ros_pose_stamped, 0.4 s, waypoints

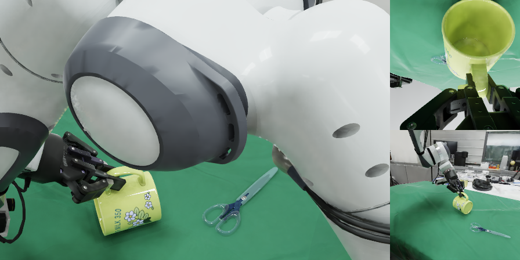R 551 -23 109, -30 -70 -65, 92 -39 -1, 18. Camera 1 319 813, 53 -50 -69, -68 -73 0
pose: {position: {x: 0.5505, y: -0.0227, z: 0.1091}, orientation: {x: 0.757, y: 0.501, z: -0.350, w: 0.228}}
gripper: {position: 0.0181}

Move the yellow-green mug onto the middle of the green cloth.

pose: {position: {x: 0.5481, y: -0.0228, z: 0.1101}, orientation: {x: 0.759, y: 0.499, z: -0.351, w: 0.227}}
gripper: {position: 0.0319}
